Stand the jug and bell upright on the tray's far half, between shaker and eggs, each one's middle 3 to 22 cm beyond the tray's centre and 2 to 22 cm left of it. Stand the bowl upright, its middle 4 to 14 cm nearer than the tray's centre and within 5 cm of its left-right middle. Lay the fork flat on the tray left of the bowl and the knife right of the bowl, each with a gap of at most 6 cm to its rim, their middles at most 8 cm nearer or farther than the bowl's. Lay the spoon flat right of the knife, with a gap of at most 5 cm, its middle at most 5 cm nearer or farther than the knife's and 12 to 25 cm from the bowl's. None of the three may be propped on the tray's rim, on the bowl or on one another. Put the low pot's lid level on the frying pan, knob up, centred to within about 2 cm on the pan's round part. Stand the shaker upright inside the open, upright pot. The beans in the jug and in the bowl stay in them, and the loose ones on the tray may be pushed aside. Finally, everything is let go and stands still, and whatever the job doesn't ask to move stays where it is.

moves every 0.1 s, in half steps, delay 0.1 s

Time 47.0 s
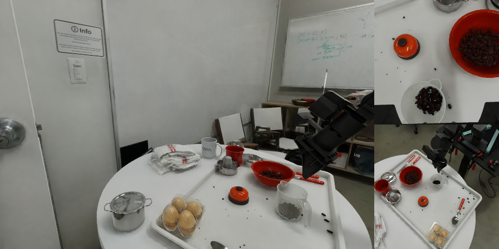C515 R589574379457579544578508562033

R498608505494500492500
R503596496490500489500
R501564497494500492500
R496546502
R497534499
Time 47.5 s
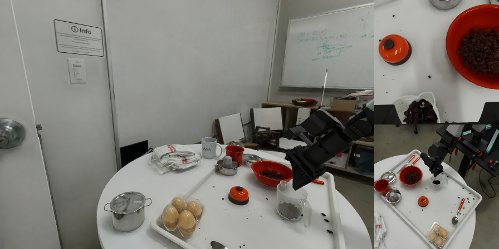C515 R588588380459581543578507562033

R498528496
R500524496
R498522496
R500522496
R500522496
R498516496
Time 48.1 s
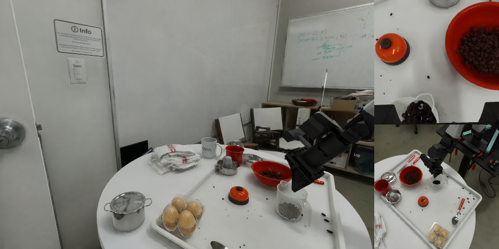C515 R588590380461582542578506562033

R496508500
R494500501
R495496503
R493494503
R495496504
R495494504
R495494504
R495496503
R495496503
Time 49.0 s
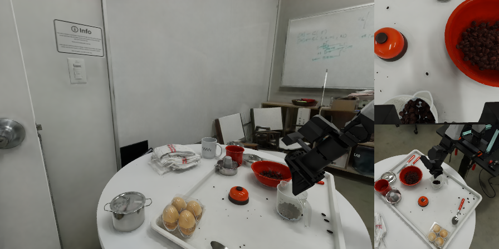C515 R588591380461582541578506562033

R496498502
hold
hold
hold
R500500500500500500467
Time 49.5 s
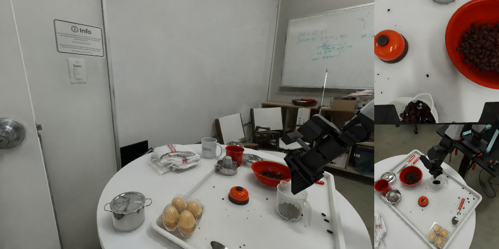C515 R588591380461582542578506562033

R500500500500500500467
R500500500500500500481
hold
hold
hold
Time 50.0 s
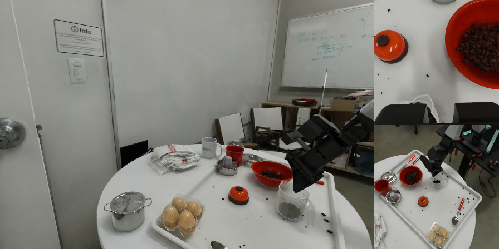C515 R588591380461582542578506562003

R489462510506500508496
R477424522512500516496
R451400528515498517496
R429378532516498519496
R385380528512498516496
R357394511506498513496
R338422500502498510496
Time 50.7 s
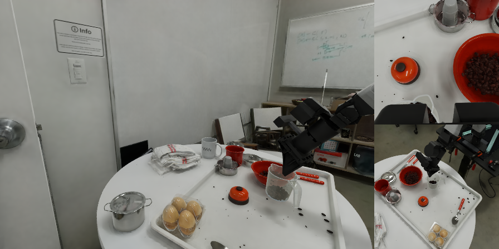C515 R572573386454576546577507564003

R346460493
R375500493495504498496
R391516499494504496496
R403524506495504498496
R408524511
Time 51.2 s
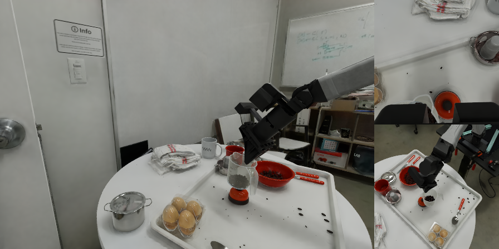C515 R543570387453577543575508565003

R424530503
R439538493497502499496
R464558484495502494496
R480574481495502494496
R498576481494502492496
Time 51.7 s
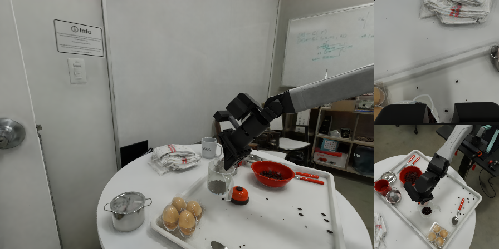C515 R532579387455578543576508565003

R506568484496502491496
R508554485497500493496
R507546483495500494496
R511546481494500492496
R515550480493500490496
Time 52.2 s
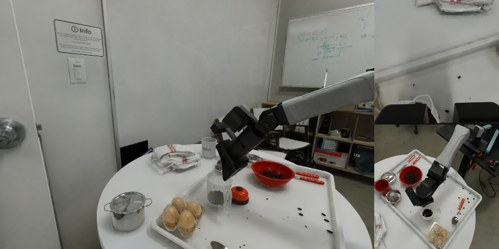C515 R532586387456579543576508564003

R513542481494500492496
R511532481495500494496
R509524482496500495496
R509522482496500495496
R509522482496500495496
R509524482496500495496
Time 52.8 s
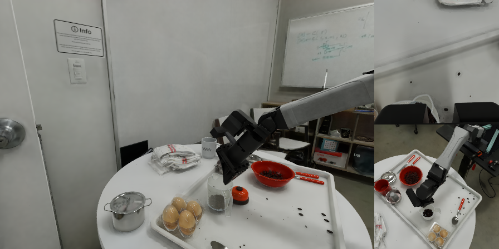C515 R532589387458580542576507564003

R507520483
R505514487
R501506493
hold
hold
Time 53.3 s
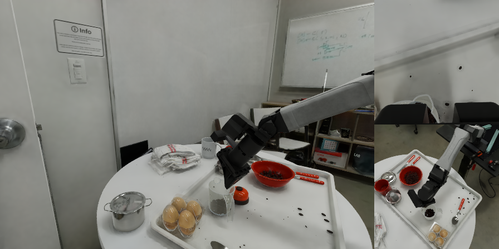C515 R533591385459582541577507564003

hold
R502502499499500498530
R502502499499500498530
R500500500499500498525
hold
R496462502503500505500
R491420504507500510500
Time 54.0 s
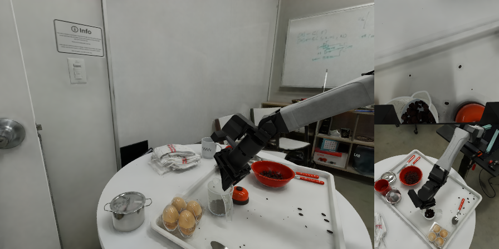C515 R534591385459582540577506564034

R491374500510500515500
R488326499513498523500
R519318511508502521500
R550334525502504514500
R597394549493508508500
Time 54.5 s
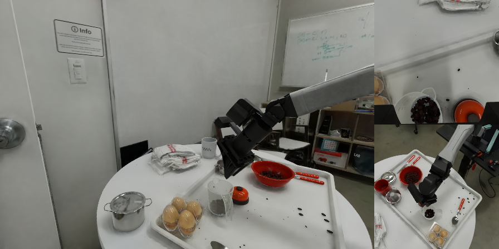C515 R536573383456579542576508564034

R629450580484510503500
R657488598475514499500
R662494598472512498500
R651488590470508503500
R636478586473504508500
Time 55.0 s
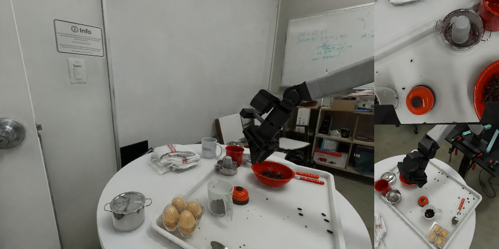C515 R567576400467589531585515550034

R633472585477502511500
R636468590479504512500
R623474581481502511500
R617490564482500509500
R589508542483494506500
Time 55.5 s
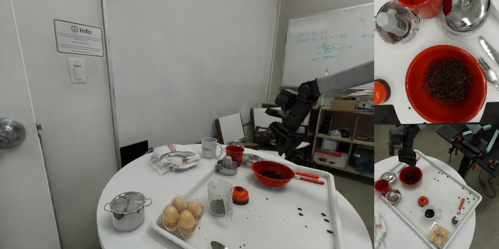C515 R598575415468594515590524537034

R563518530487492506500
R536516529496492506500
R521510525501494506500
R509494523503494505500
R503486521505496506500
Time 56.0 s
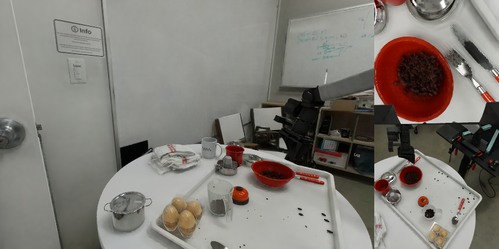C515 R606581417468595505589528536034

R504482522507498506500
R505482520507498506500
R505482520507498506500
R506482522507498506500
R505482520506500504500
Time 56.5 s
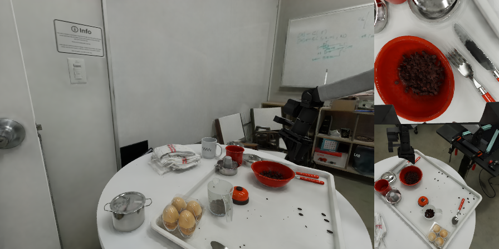C515 R607581417467594506588529537034

R503486516
R501494506
hold
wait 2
R501508517512504506500
R503516539522506509500
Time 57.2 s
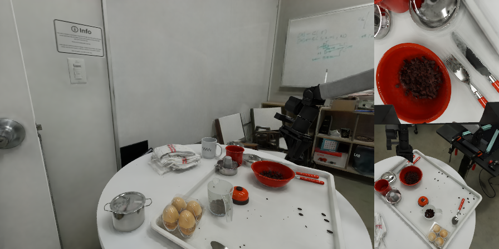C515 R606580421465593511588529538034

R497556526517506507500
R492580502507506506500
R485576492
R483574479493504499500
R486568476490504498500
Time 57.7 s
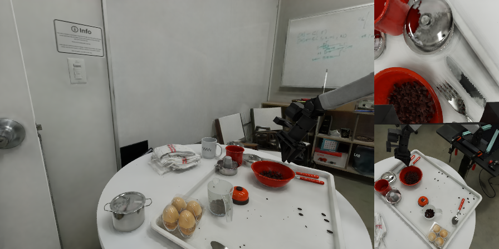C515 R605590429460589523587529540034

R485564474489504496500
R488548470489502496500
R490536474492502497500
R494526478494502496500
R497524479494502496500
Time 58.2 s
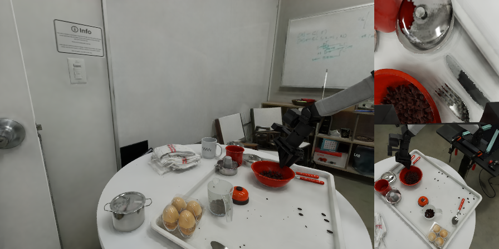C515 R603595428460589522587529539034

R496524478494502496500
R496524478494502496500
R497522479494502496500
R498514487
R502508495
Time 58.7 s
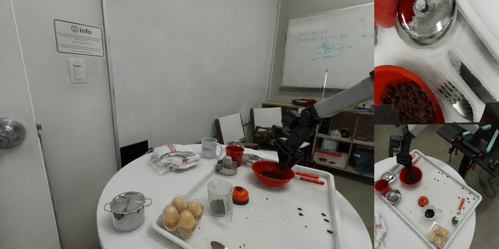C515 R602597426461590520588530538034

R504506498
R504504500
hold
hold
hold
R501500502500500500466
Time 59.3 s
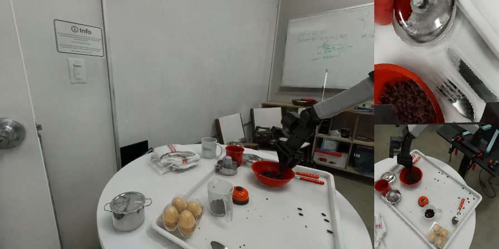C515 R603598425462590520588529537034

R501500502500500500466
R501500502500500500481
hold
hold
hold
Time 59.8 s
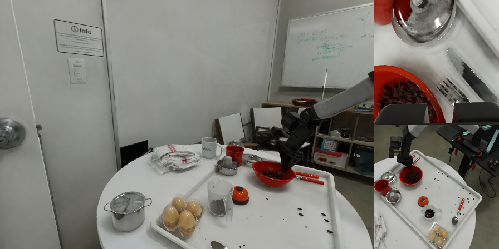C515 R603598425462590520588529537003

R494462516511500504497
R489426532520500508497
R481382529522498509497
R474340524522498509497
R462320489523496511497
R446316466525494515497
R438352421519492513497
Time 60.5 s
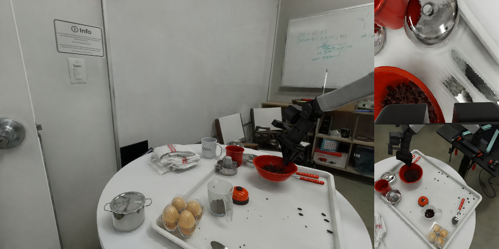C515 R601584423461589524588528539003

R440400389512490512497
R452464366503490505497
R460502355496492502497
R471526374494496501497
R477532396496498502497
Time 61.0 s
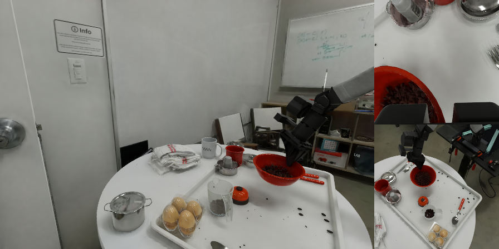C515 R592583396459589519583529547003

R488536433499502503497
R496538455499502503497
R496524482501502502497
R496520491
R497522493
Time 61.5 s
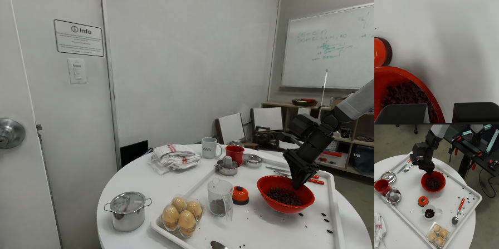C515 R592594387460590518584528547003

R498522487496500500497
R498518487
R494510492
R493502494
R495500494
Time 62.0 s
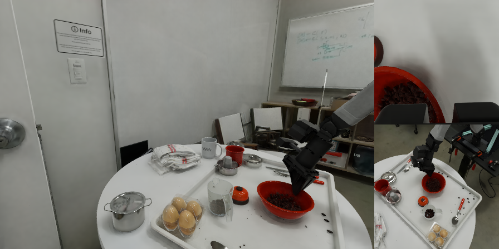C515 R592598386461590517584528546003

R494500492
R496500491
R494498492
R496500491
R496500491
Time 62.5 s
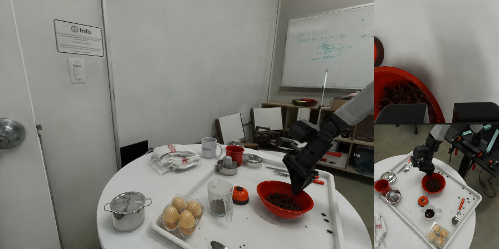C515 R592598386460590517584528546003

R497500493
R498500492
R499498494
R499498494
R500498496
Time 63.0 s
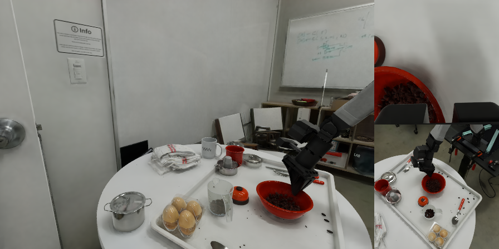C515 R591598386460590517584529546003

hold
hold
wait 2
R502498499499500498533
R502498499499500498533
R501498502502500499526
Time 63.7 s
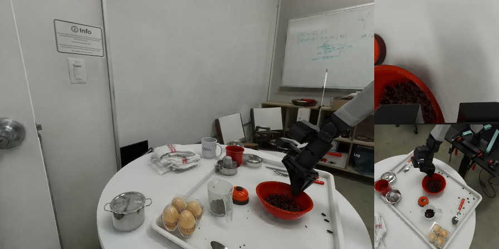C515 R592599384460591515584529546031

R497494512504502503505
R496464524509502505500
R496434533513502509500
R490392549523502516500
R484356563530502521500
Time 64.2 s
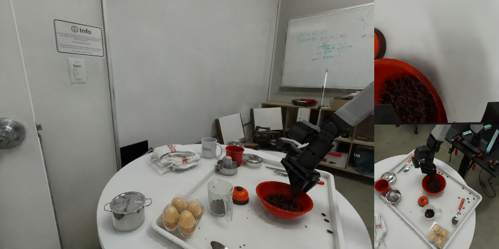C515 R591595384459590516583529547035

R503372576528494513500
R524402584521486501500
R565438595512466479494
R597456602509448463494
R612486609511434453500
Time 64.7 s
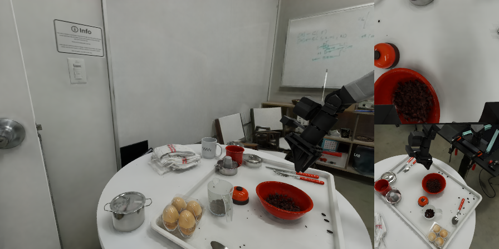C515 R600577394464592514579523556026

R623512605510426447500
R622530597509428449500
R619538596508434456500
R597538587510452469500
R576536575508466479500
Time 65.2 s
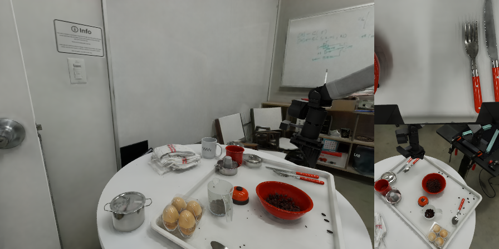C515 R621583408488599502556505583030

R549526556507480486500
R533520546506486490500
R523510534506492495500
R516504530505496497500
R516500528505498497500
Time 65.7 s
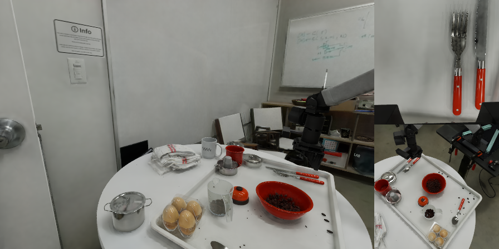C515 R626587412492600501548503588030

R513500527505500497500
R513500527505500497500
R512500525
R513500518
R510500511
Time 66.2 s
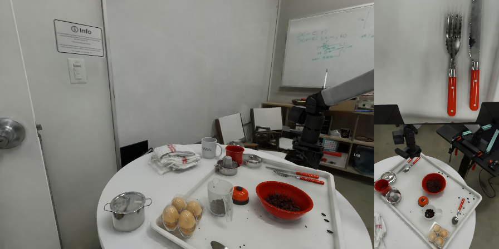C515 R627587415493600503547501588030

R503500505
hold
hold
hold
R494520520503502507500
R490538540509502514500
